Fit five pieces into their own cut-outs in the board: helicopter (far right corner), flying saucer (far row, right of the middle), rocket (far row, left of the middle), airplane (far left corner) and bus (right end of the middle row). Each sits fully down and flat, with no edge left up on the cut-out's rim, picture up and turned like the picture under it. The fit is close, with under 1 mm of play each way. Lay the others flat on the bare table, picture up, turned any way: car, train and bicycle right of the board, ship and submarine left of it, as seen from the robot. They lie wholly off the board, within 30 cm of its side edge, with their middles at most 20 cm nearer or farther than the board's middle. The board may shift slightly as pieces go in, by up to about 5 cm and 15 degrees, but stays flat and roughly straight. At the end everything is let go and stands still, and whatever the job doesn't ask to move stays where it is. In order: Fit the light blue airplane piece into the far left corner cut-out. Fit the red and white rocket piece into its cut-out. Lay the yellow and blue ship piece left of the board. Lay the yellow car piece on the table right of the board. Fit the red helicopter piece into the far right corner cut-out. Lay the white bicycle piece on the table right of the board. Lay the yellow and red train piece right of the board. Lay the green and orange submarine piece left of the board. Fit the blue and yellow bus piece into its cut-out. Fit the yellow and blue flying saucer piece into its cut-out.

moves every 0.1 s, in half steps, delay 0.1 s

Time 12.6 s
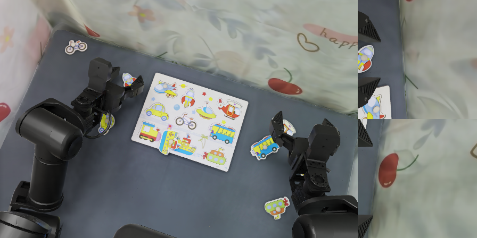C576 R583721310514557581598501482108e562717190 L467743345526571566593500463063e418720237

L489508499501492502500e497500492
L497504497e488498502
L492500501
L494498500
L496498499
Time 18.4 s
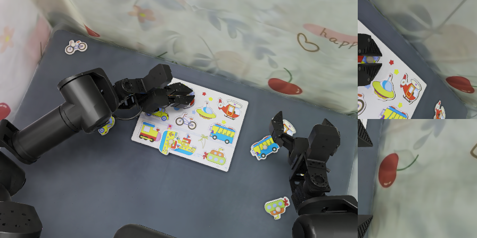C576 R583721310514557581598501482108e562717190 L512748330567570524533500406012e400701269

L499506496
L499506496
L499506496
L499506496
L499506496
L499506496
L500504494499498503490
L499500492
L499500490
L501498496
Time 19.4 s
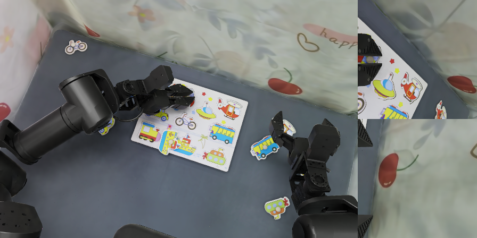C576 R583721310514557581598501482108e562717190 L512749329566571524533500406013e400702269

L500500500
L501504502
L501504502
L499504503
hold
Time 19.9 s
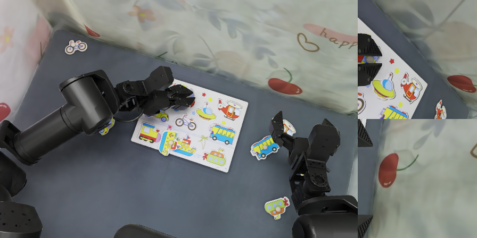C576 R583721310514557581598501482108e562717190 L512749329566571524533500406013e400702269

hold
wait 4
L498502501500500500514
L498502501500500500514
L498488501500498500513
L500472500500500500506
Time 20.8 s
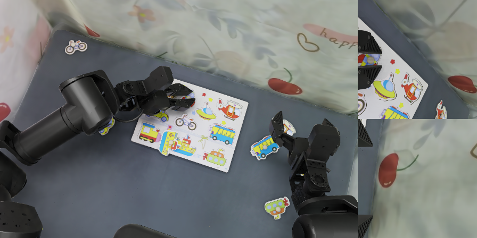C576 R583721310514557581598501482108e562717190 L512749329566572524534500406024e400702269

L503462501500500500539
L504460507501500497538
L506470506503500497528
L504484505503500497511
L503488503
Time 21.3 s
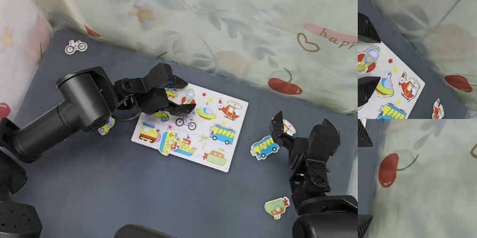C576 R583721310514557581598501482108e562717190 L512744328566572523534500406062e401701270

L503490503
L503492503
L503492503
L503492503
L501494502
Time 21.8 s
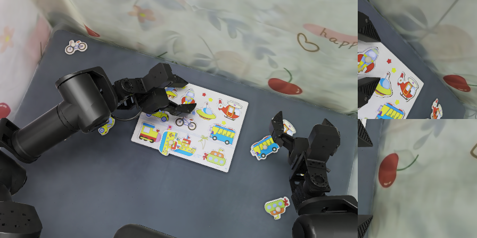C576 R583721310514557581598501482108e562717190 L512744329566571524534500406063e400701270

hold
hold
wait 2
L497492491500494500500
L491484480500488500500
L481488443500472500500
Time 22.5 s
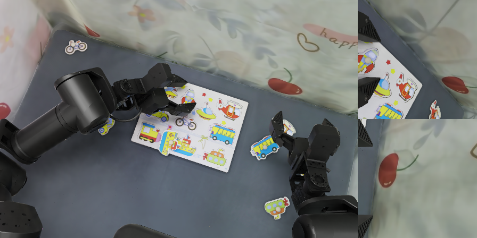C576 R583721310514557581598501482108e562717190 L511742327565571527538500407063e402705263

L468494418500456500500
L463500388497448497500
L456500388497442497500
L461504397497450497500
L469502413497460497500e508500360
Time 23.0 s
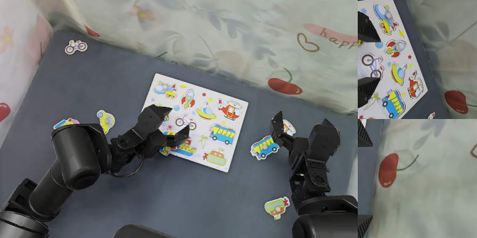C576 R583721310514557581598501482108e562717190 L501741306546570554575501434063e410718232

L482506439497474499500e484488421
L492510458497486499500
L497508480
L501506489
hold
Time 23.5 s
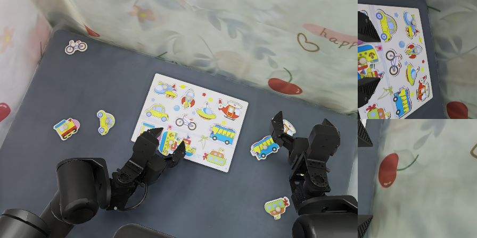C576 R583721310514557581598501482108e562717190 L498741297539570559584500445063e409717215

hold
hold
L500516494498500501464
L499530492498500501464
L499538492498502501473
L500536494498502501490e468488511
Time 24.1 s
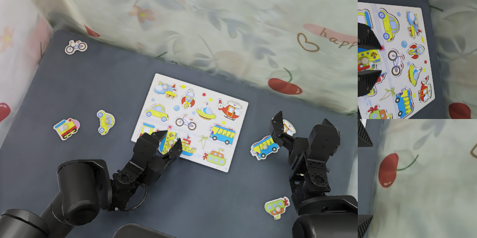C576 R583721310514557581598501482108e562717190 L498745297539570559584500445030e406716215

L501522496499500503469e480494511
L501510496499500503471
L504500499500502500480
L500500500500500500488
L502500499500500500488
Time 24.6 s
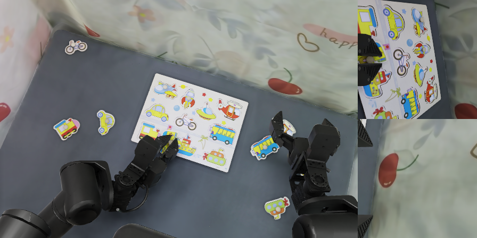C576 R583721310514557581598501482108e562717190 L498748296538571559584500445012e403715217

L502500499500500500488
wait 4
L499484503
L496468506
L467458534501496497490
L440460560502494499490e480496528
L412476584503492501490e454484539
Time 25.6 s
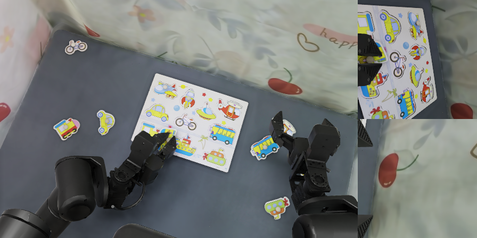C576 R583721310514557581598501482108e562717190 L494742300539572558584498445013e403715219

L399488597504490501490
L395502596503490501490
L397508589501490502490
L408520579501492502490
L421530566501494502490
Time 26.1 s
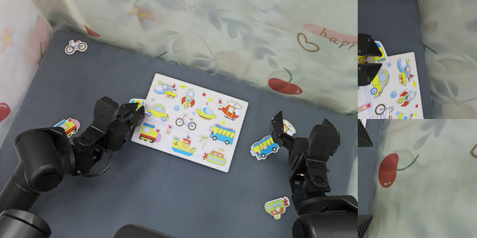C576 R583721310514557581598501482108e562717190 L471742322536570561587499451013e392710226

L449540538
L474542517
L496534499
L498526494
L501512496500500500514
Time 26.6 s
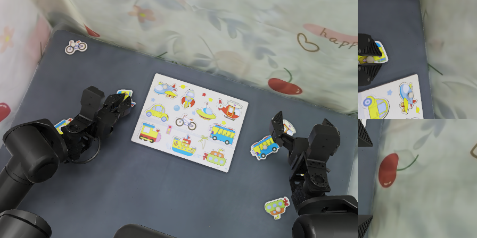C576 R583721310514557581598501482108e562717190 L464750328534571562588500452013e387706227

L499506496500500500514
L499502498500500500512
L499500498498500501505
hold
hold
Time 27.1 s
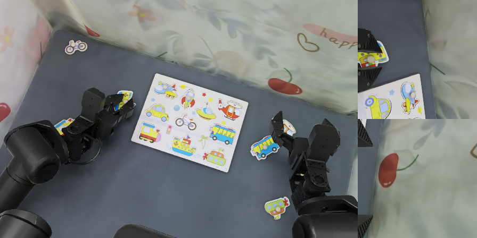C576 R583721310514557581598501482108e562717190 L464751327534571562588500452025e387706226

hold
hold
L500482500
L499464498
L476448478502504499523
L451446453504508499523
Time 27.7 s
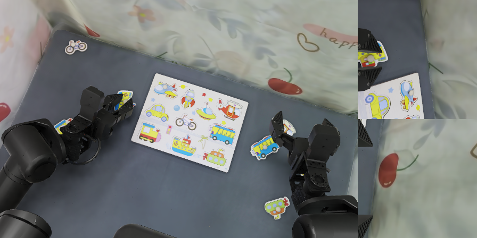C576 R583721310514557581598501482108e562717190 L463744326535571561587499451030e385704224

L437474439501510502533
L438498434499510503522
L456516456499506503513
L476524472499504503505
L492516488
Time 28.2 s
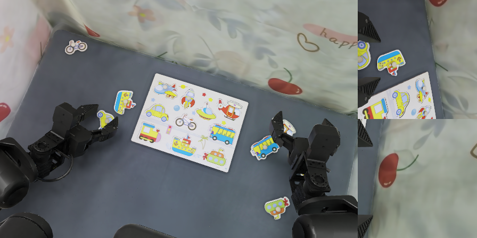C576 R583721310514557581598501482108e562717190 L452742314539570560584500445063e375692211

L496508493
hold
hold
hold
L501518496500500500464
L501532496500500500464
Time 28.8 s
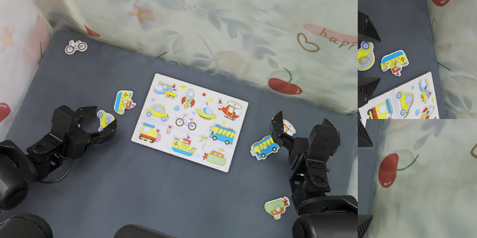C576 R583721310514557581598501482108e562717190 L451744314539570560583501445056e375691209

L501540491497500499472
L501536496497500499490
L501522496498500501469
L501508497498500501471
L503500501500500500480
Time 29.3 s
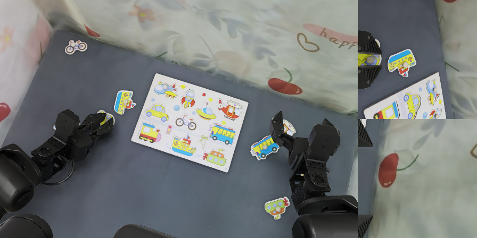C576 R583721310514557581598501482108e562717190 L451750313539571559584500445016e375691209

L501500502500500500488
L500500500500500500488
L501500502500500500488
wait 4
L501482497
L506462498
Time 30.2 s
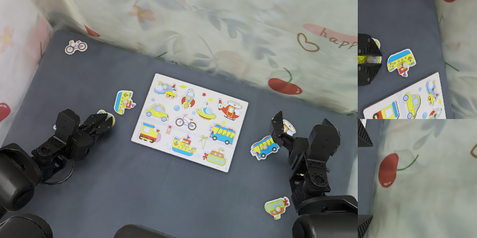C576 R583721310514557581598501482108e562717190 L451750312539572558583499445012e375692210

L544450487502508499490
L582448475504514499490
L617464459502520499490
L632480454502522499490
L640490451501524497490
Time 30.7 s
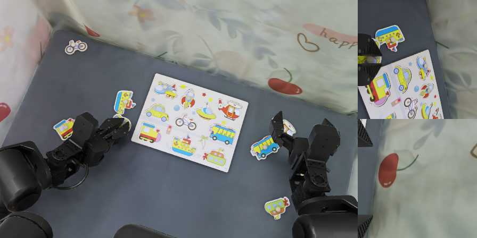C576 R583721310514557581598501482108e562717190 L471742305544572554577501436012e380699218

L641492449501526497490
L639494447501524497490
L639494449499524498490
L639494449499524498490
L640492451501524496490e597542563
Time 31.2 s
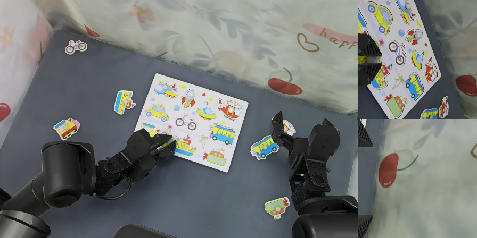C576 R583721310514557581598501482108e562717190 L505741292555572544562500422012e399713233

L637496448501524497490e596530559
L635498449500524500490
L635498449500524500490
L633502451500522500490
L621514453500520500490e574494558
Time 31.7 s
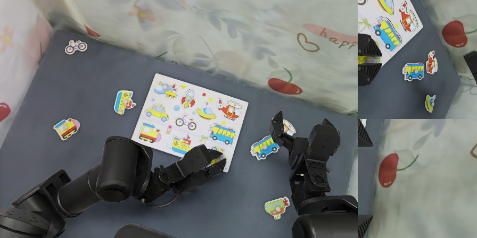C576 R583721310514557581598501482108e562717190 L539741280563571532546500411012e423719245

L610524457500520500490e556486561
L566540476503514501490
L535542484502506499490
L510538492
L504524494e491494518
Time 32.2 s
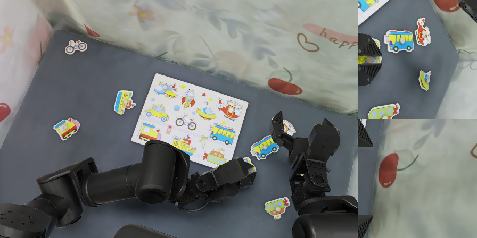C576 R583721310514557581598501482108e562717190 L554749274566571526537500407012e432718254

L502510499500502500514e494492521
L499504503501502502514
L498502501501500502512
L500502500498500501505
hold
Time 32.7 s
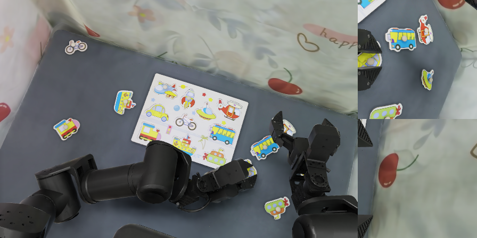C576 R583721310514557581598501482108e562717190 L554750273566571526537500407025e431717256

hold
hold
hold
R497500499496502501492 L496480501
R497500497494504502492 L494462502500498500500
R496492501496506501484 L460442526503484497505
